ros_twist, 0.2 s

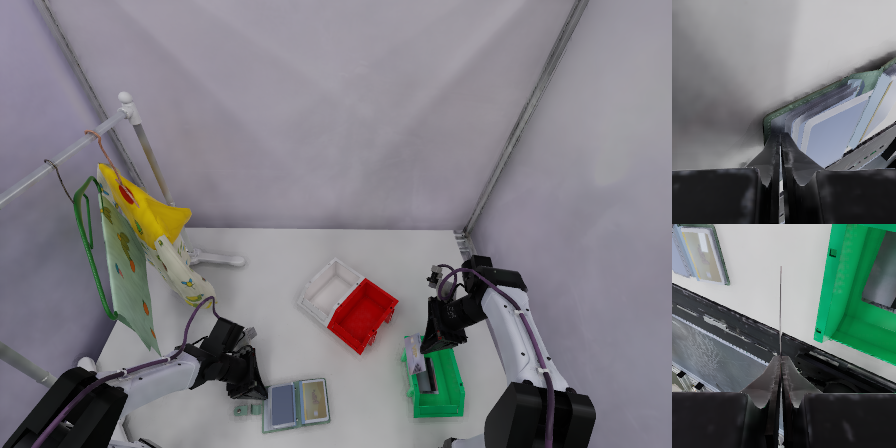R 228 -264 178, 5 51 -86, 3 -86 -51, 0. L 175 120 15, 9 -53 -84, 15 -83 54, 0. Camera -59 -36 893, 68 -3 -73, -1 -100 3

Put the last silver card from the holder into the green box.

right_twist: {linear: {x: 0.024, y: -0.104, z: -0.044}, angular: {x: -0.06, y: -0.04, z: -0.06}}
right_gripper: {position: 0.000}
left_twist: {linear: {x: 0.000, y: 0.000, z: 0.000}, angular: {x: 0.00, y: 0.00, z: 0.00}}
left_gripper: {position: 0.000}
